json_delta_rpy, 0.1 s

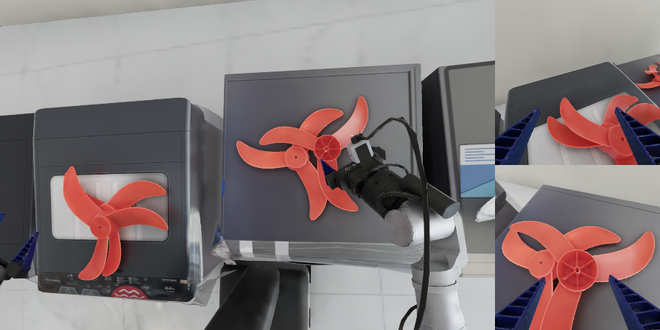R 532 -319 104, 56 49 -66, 51 -84 -19, 89. L 339 422 333, 89 -35 -29, -37 -93 0, 103. Camera 453 -238 894, 6 20 -98, 2 -98 -20

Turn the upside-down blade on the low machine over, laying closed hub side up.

{"right": {"position": {"x": 0.1, "y": 0.4, "z": -0.8}}}
